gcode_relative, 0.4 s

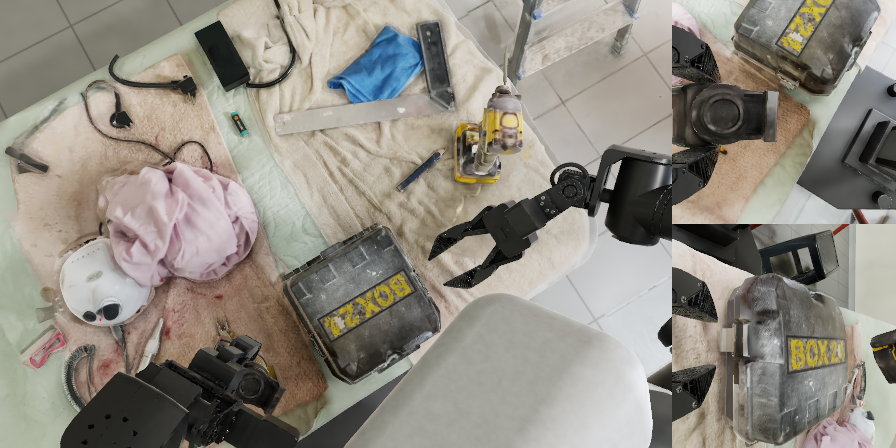R 209 -179 42, 2 82 -58, 100 -2 1, 43. L 229 172 177, -2 -15 -99, -50 86 -13, 57. Camera 196 35 1076, 16 -10 -98, -52 -86 0

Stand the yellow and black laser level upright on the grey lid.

T1 G91 G1 X0.0 Y0.0 Z0.0 A0.0 B0.0 C0.0 S44.0
T2 G91 G1 X2.1 Y-45.6 Z-0.1 A2.2 B1.3 C-7.5 S16.2
